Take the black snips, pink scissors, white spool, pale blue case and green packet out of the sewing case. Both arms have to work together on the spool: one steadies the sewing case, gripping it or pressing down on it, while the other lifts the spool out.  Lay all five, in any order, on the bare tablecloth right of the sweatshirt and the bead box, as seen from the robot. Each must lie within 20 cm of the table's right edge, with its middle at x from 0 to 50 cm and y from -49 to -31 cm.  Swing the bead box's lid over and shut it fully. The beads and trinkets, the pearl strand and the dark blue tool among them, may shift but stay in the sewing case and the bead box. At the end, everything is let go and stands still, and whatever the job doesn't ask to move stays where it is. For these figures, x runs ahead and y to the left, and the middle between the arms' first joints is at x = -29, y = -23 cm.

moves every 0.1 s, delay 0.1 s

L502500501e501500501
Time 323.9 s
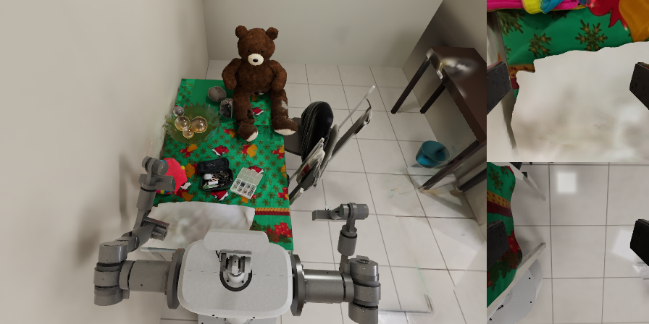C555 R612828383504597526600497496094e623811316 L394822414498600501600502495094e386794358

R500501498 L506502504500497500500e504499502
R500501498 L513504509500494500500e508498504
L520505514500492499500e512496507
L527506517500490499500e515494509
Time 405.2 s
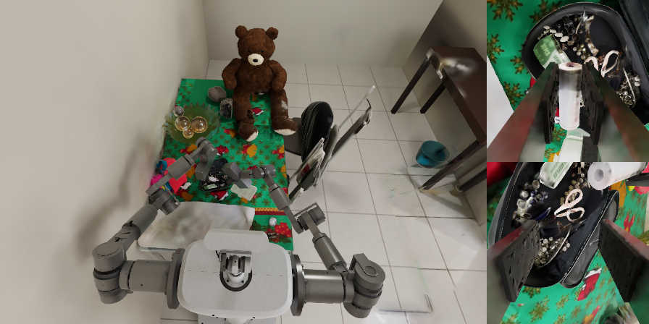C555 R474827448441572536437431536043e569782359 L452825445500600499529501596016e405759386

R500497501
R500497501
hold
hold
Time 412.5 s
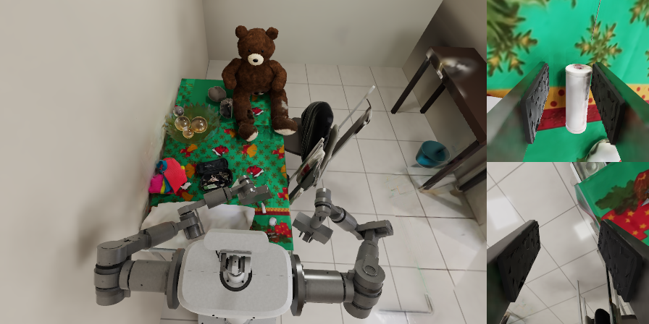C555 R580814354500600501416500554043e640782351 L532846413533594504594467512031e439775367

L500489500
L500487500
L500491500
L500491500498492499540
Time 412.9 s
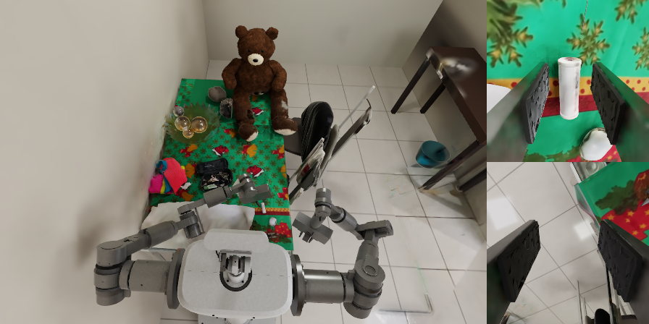C555 R580814354500600501416500554043e640782351 L532842412533594504594467512031e439774368

L500487500495485499540
L500491500496490500540
L500491500496490499522
L500487500495486499508
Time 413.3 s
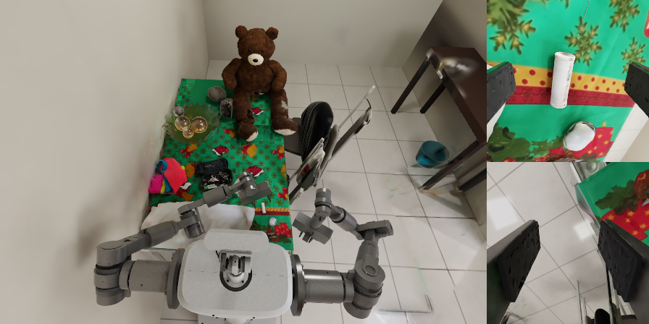C555 R580814354500600501416500554043e640782351 L532838412533594504590467529089e439774368

L500491500497490500500
L500491500496490500500
L500487500494485499500
L501490501497490499500
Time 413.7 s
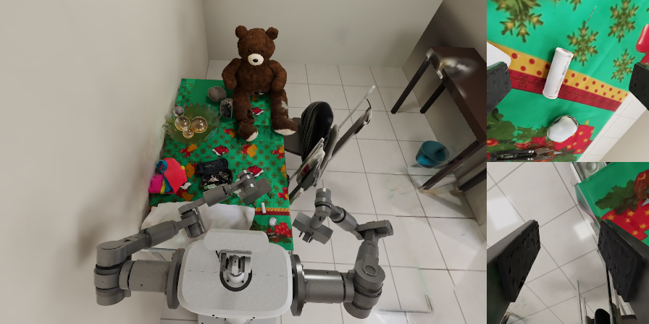C555 R580814354500600501416500554043e640782351 L531833412533594504583470548093e440773368

L500491500497490499500
L500488500495485499500
L500491500496490500500
L500496500
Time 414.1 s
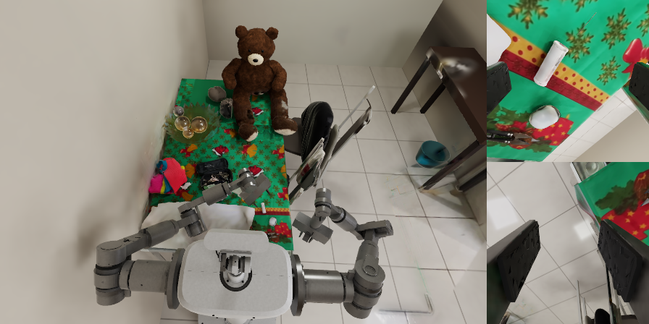C555 R580814354500600501416500554043e640782351 L531829412533594504572472564093e440772369

hold
hold
hold
L492500509499496501500e498499501
L469502532498484503500e494497505
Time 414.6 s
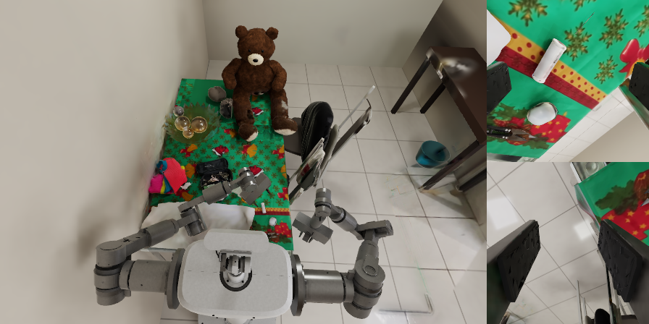C555 R580814354500600501416500554043e640782351 L531828413533594504571473565093e439771370

L438502557496469506500e488493509
L410503569493457508500e484489512
L393502565491450509500e483487514
L386503552489448509500e483485514
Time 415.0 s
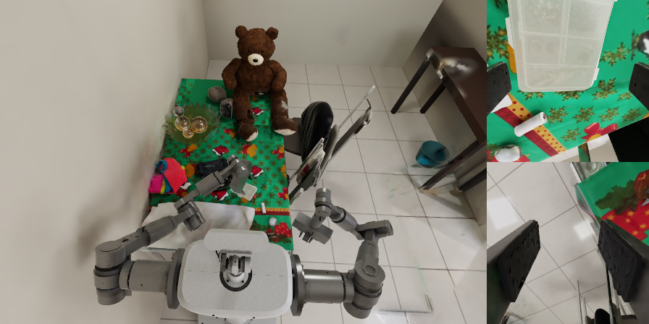C555 R580814354500600501416500554043e640782351 L503829437520597510531484594093e435768373

L392503534489451508500e484485513
L408502517490457507500e485487510
L431501505491467506500e489489508
L460500500495480504500e493493505
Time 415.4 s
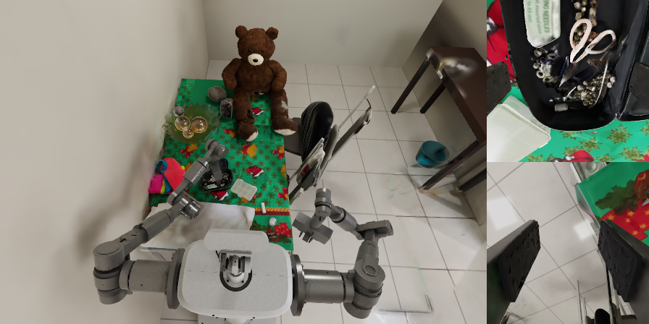C555 R580814354500600501416500554043e640782351 L461831451503600502465499594093e429763378

L485499500498493501500e497498501
L497500500
hold
hold
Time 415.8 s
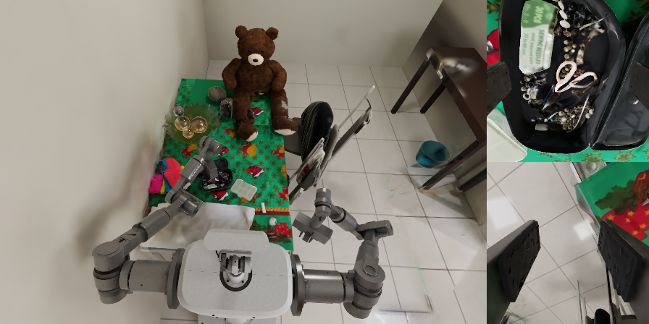C555 R580814354500600501416500554043e640782351 L454831451501600499454501589093e427761379

hold
L501504499500500500495
L501508499500500500495
L501506499500500500494
L501506499500499500494
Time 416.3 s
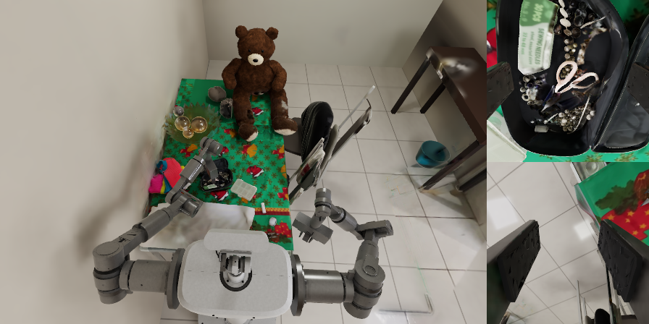C555 R580814354500600501416500554043e640782351 L454832451501600499454501589088e427762379

L501507499500499500494
L501507499500500500494e493503501
L500507499500500500494e492503501
L499505500500500500494
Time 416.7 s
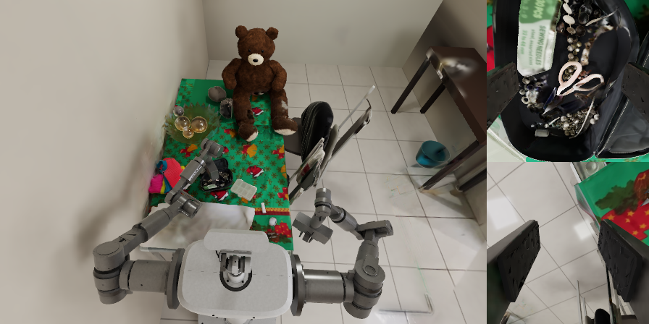C555 R580814354500600501416500554043e640782351 L455836450501600499454501589078e427763379

L500505500500500500494
L501505500500500500494
L501504499500500500494
L501504499500500500494
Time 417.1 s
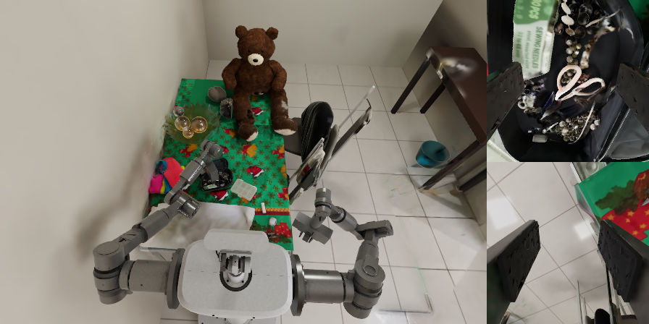C555 R580814354500600501416500554043e640782351 L455837450501600499453501589070e426763379

L500504499500500500494
L500503500500499500494e494501502
L500503500500499500494e493500502
L499503500500500500494
